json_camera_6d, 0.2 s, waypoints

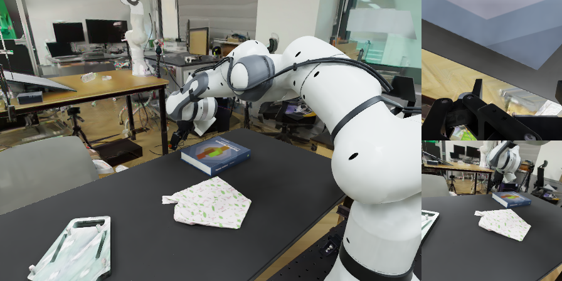R -141 18 1231, -29 73 61, -42 48 -77, 86. Camera 580, 0 -91 -41
{"arm": {"position": [-0.141, 0.018, 1.231], "rotation": [0.863, 0.477, -0.167, -0.416, 0.482, -0.771], "gripper": 0.086}}

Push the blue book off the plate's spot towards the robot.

{"arm": {"position": [-0.137, 0.047, 1.245], "rotation": [0.859, 0.484, -0.164, -0.424, 0.495, -0.758], "gripper": 0.086}}
